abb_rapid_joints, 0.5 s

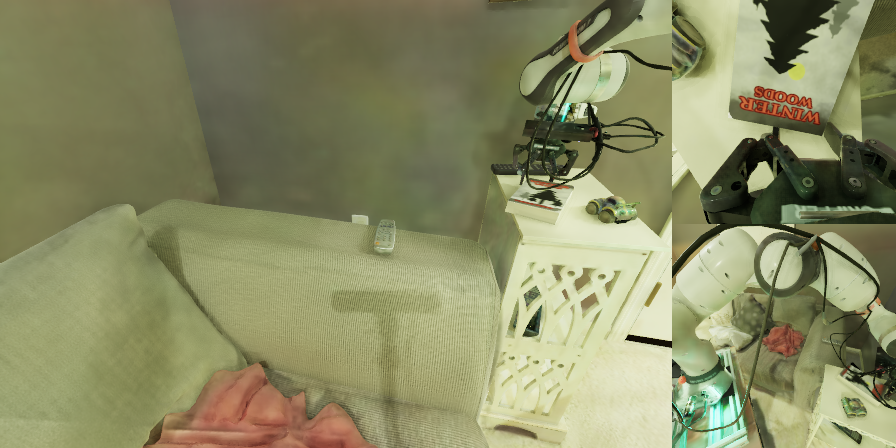R joints -19 57 -17 -73 18 128 26, 639 -380 16, -1 1 -100, 90 43 0, 61. Camera 288 502 391, 71 -48 -51, -58 -81 -5
MoveAbsJ [-18.9,56.5,-17.0,-72.7,18.3,127.8,25.8], vmax, fine, tool0;
g_MoveTo 61.4;

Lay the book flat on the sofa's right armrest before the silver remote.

MoveAbsJ [-17.7,54.2,-15.8,-76.7,16.5,130.4,18.2], vmax, fine, tool0;
g_MoveTo 62.1;
